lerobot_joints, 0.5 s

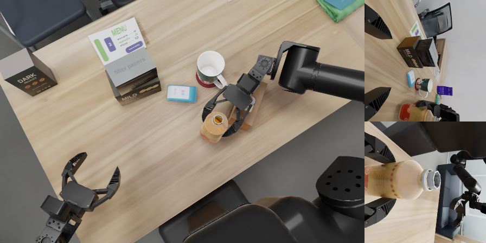R joints -36 -76 58 -109 -43 -13 69, 290 -162 103, -29 85 -43, 95 32 -1, 68. L joints 18 25 17 -146 19 46 -52, 378 147 160, 54 -78 -30, -82 -57 -1, 94. Camera 210 1 874, 19 -12 -97, -53 -85 0
{"right_j1.pos": -35.5, "right_j2.pos": -76.3, "right_j3.pos": 58.4, "right_j4.pos": -109.4, "right_j5.pos": -43.4, "right_j6.pos": -12.6, "right_j7.pos": 69.2, "right_grip.pos": 72, "left_j1.pos": 17.9, "left_j2.pos": 25.4, "left_j3.pos": 17.2, "left_j4.pos": -146.3, "left_j5.pos": 18.6, "left_j6.pos": 45.7, "left_j7.pos": -52.3, "left_grip.pos": 100}

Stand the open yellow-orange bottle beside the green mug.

{"right_j1.pos": -35.6, "right_j2.pos": -76.4, "right_j3.pos": 58.2, "right_j4.pos": -109.5, "right_j5.pos": -43.7, "right_j6.pos": -12.6, "right_j7.pos": 69.2, "right_grip.pos": 29, "left_j1.pos": 17.9, "left_j2.pos": 25.4, "left_j3.pos": 17.2, "left_j4.pos": -146.3, "left_j5.pos": 18.6, "left_j6.pos": 45.7, "left_j7.pos": -52.3, "left_grip.pos": 100}
